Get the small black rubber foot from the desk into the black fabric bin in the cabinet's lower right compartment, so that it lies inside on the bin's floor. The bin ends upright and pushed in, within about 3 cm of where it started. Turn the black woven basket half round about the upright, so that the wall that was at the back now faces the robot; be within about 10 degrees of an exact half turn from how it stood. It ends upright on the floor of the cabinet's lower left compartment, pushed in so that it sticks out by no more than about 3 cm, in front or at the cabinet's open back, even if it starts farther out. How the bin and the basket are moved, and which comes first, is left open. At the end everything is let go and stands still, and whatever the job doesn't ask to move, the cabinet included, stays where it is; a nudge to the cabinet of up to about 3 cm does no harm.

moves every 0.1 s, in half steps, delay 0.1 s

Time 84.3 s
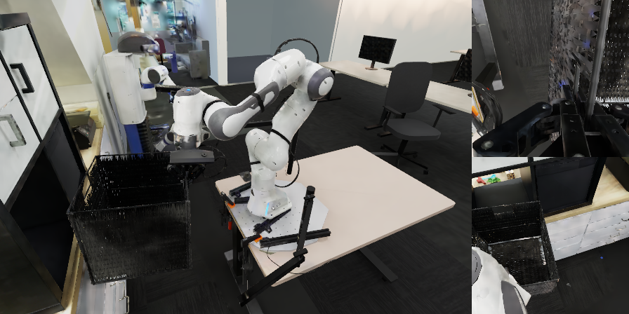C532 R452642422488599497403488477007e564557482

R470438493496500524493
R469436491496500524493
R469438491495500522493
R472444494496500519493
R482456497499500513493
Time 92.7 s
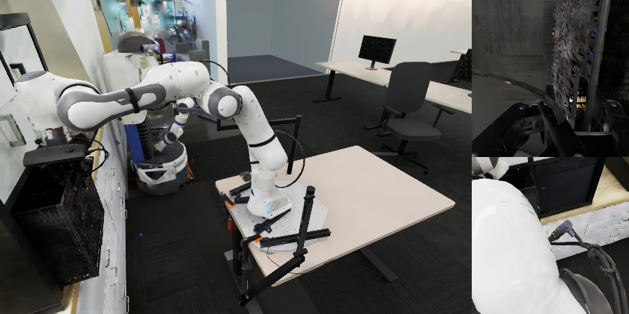C532 R371625400498600502406499465040e480569452

R506504501
R507504503
R504502502
hold
hold
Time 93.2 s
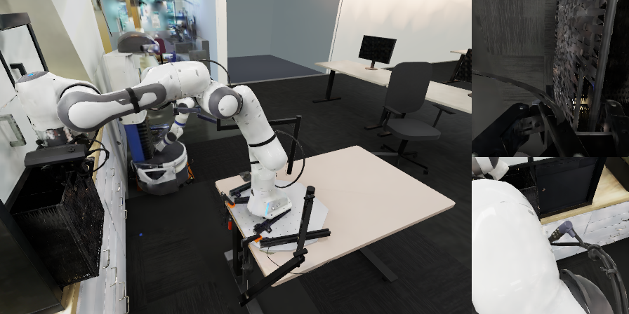C532 R372625400499600502406499465040e480569452

hold
hold
R496502500
R494502499
R496500498
R496500498
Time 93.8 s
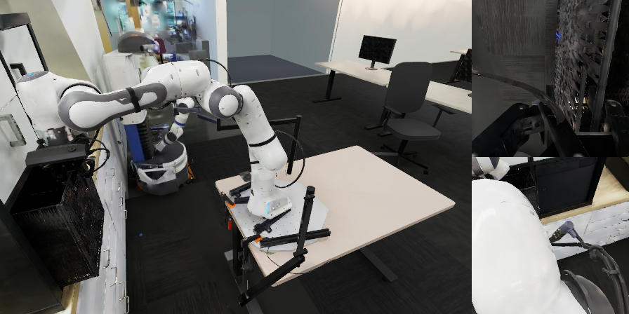C532 R373625401499600502406500465040e480568453

R496500498
R496500498
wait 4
R499486498
R499470498497500502500
R500438496496498505500
R498410494494498506500
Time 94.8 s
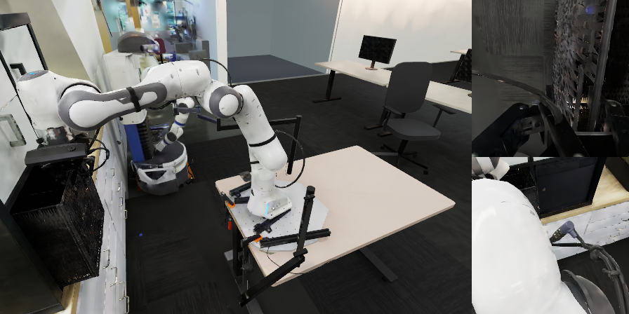C532 R372624400498600501407498464040e481568453

R502398496493498507500
R509400499494498506500
R531422509493498511485
R552444519491498520485
R561470525490500525476
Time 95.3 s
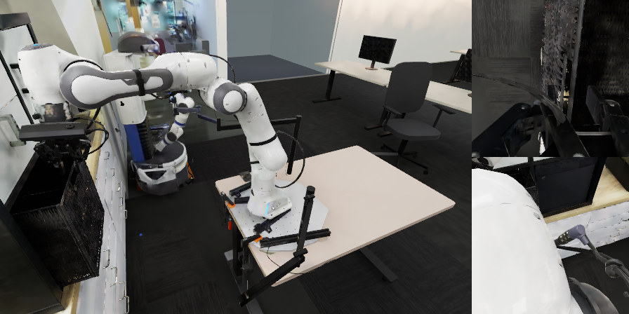C532 R372608399489599495408488463033e486564455

R571492533489500528486
R565530532490500532485
R555562527487500536491
R543592523486500542491
R537608521486500545495
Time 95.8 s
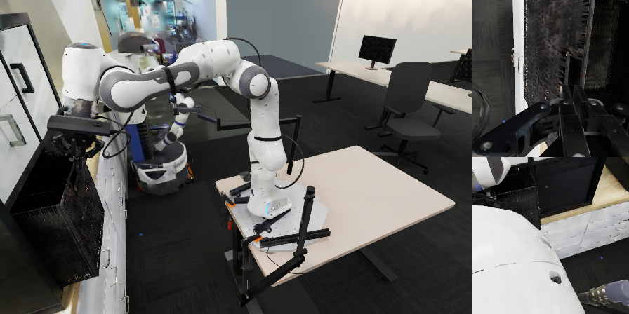C532 R378607401468594486413465465009e506553462

R532602520486502542492
R531588519486502537500
R526560515489502528500
R521538511492502521500
R515514505497502514500
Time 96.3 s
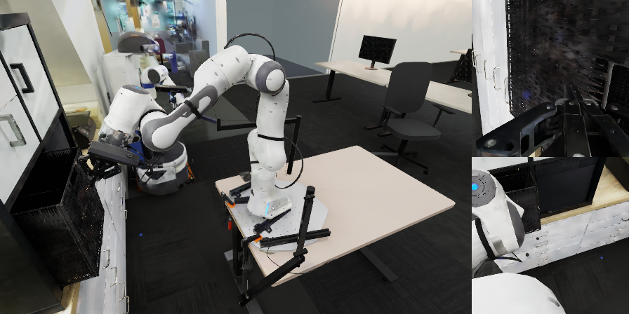C532 R380626403447582478424443469001e518550466

R509498499498502508500
R505490497
R501488494
R498488494
R498490494
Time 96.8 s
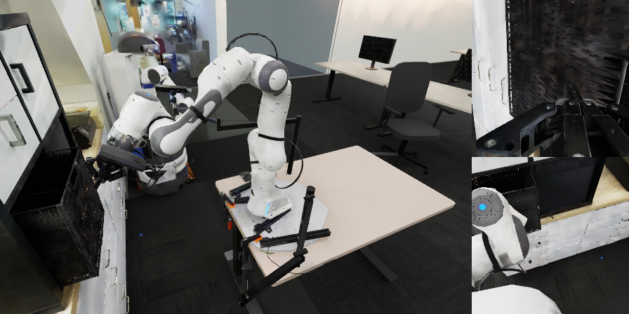C532 R382627404444579476427439470001e520550466

R498492494
R498496494
R497498492
R497498492
R497498492
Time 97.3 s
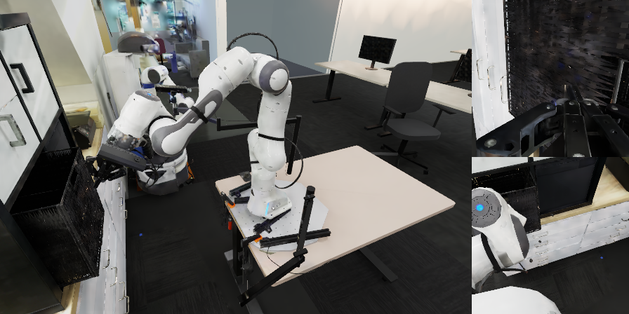C532 R382627404443579477427438471001e521550466

R497498495
R497498495
R496500498
hold
R499504498
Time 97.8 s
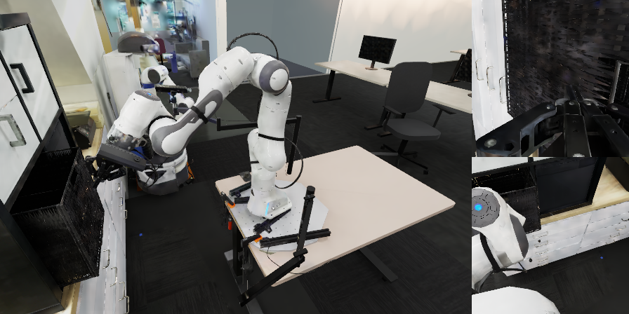C532 R382626404442578477427438471001e521550466

R499504498
R499504498
R499504498
R491516496
R484528494
R469542489
R456552483
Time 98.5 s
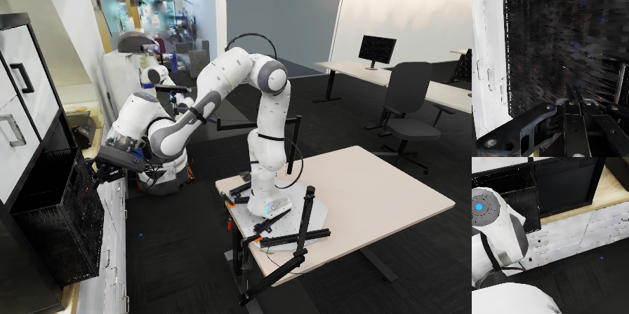C532 R381628403443579478426439470001e518550466

R430544471
R408534463
R385520457
R371512454
R375506456
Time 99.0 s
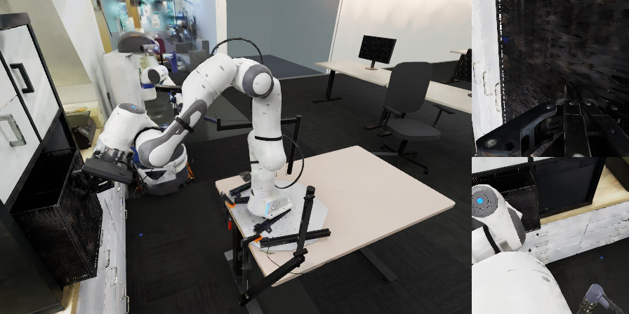C532 R371636398444580478426440470001e506553462

R383504460
R400502469
R417500474
R432498479
R443496481
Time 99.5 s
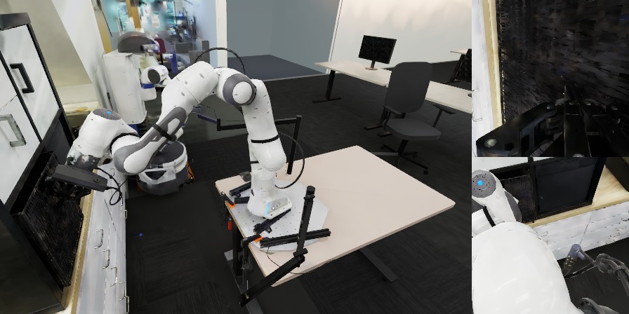C532 R355637392444579477426439471001e491560458

R458496486
R470496490
R480496494
R485496498
R488496500
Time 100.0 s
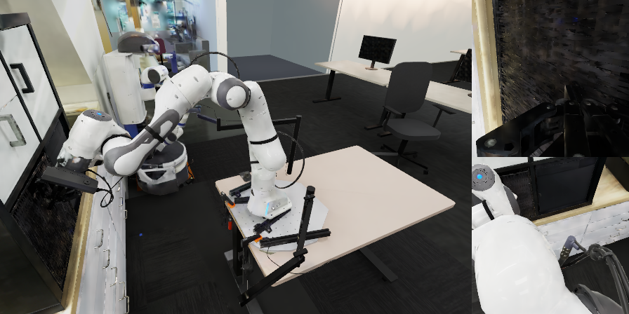C532 R350637390444579477426439471001e487563457

R490496499
R491496501
R493498500
R496498500
hold
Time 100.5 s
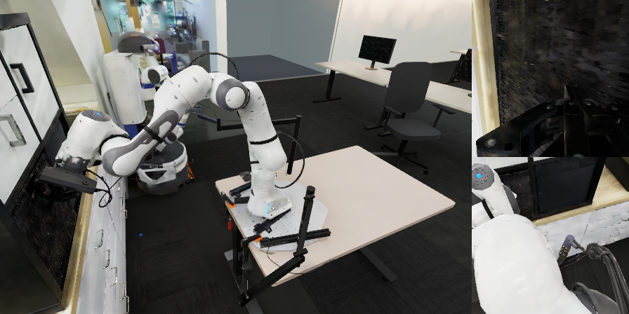C532 R349637390443579477426439471001e487563457

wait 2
R517496508
R536492515
R569480530501500497514
R603466544503500493508
R644444560507500481534
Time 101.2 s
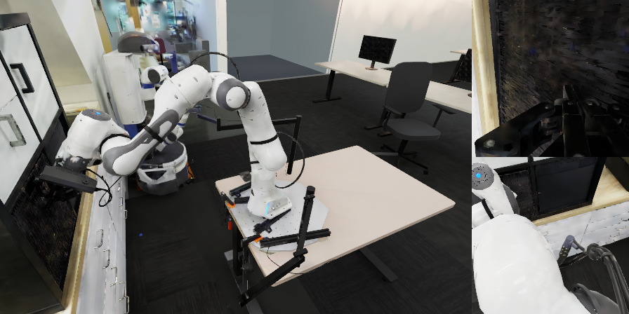C532 R350635390443579478427439470008e489562457

R678428572510500470525
R696416578513498464540
R703412575513496464540
R688428566512496466540
R667446555510494470540
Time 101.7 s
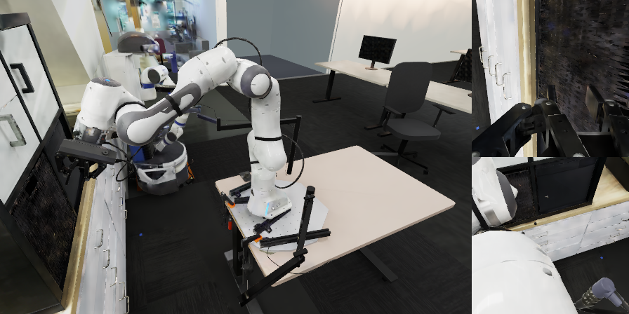C532 R372619401456588484417453469041e507553463

R633472542506494475540
R604490529504494481534
R572508516502494485526
R550518508501494490517
R540522503497494492509
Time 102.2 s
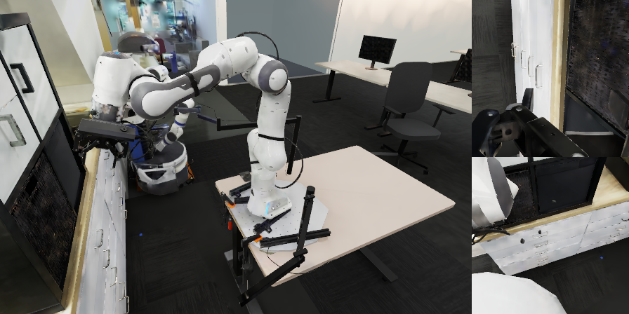C532 R389610408465593489413464467084e520550466

R536522501498494494500
R533520500498494494500
R533518500498494494500
R530514502498494497500
R522506505
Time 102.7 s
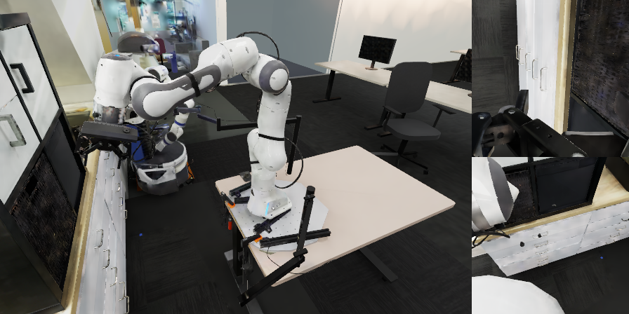C532 R391613407468594488412466466088e521550467

R513500506
R505498504
hold
R493500497
R492502495
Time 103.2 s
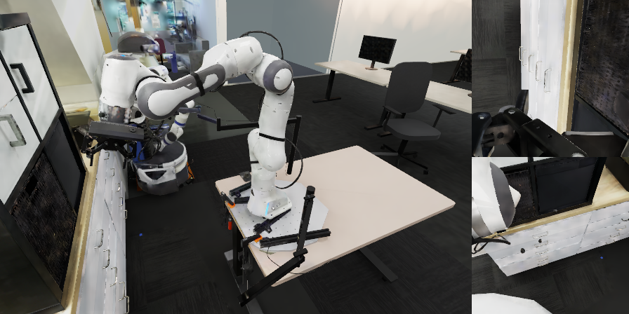C532 R394613408469594488413466465088e524549467

R491502496
R491502496
R491502496
R492502495
R492500495
R493500497
R496498498
R496498498
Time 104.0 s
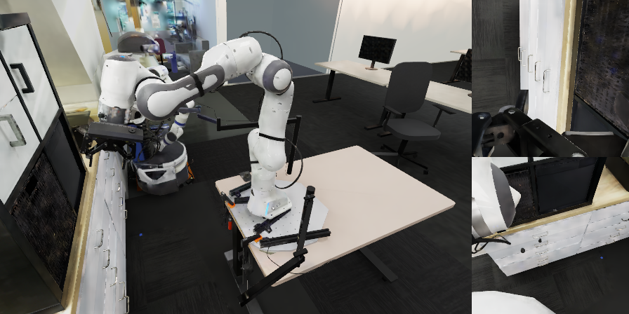C532 R394613408468594487413466465088e524549467

R499496498
R499496498
hold
hold
hold
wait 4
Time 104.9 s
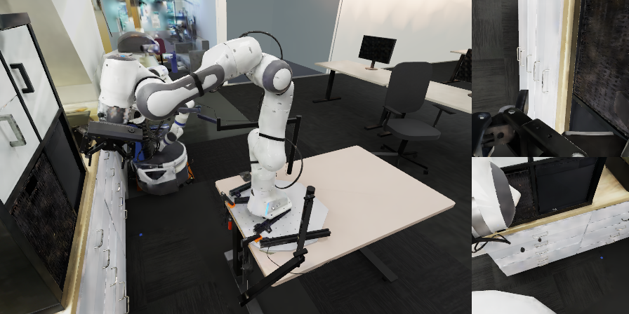C532 R393613408468594487413465465088e524549467

hold
hold
hold
hold
hold
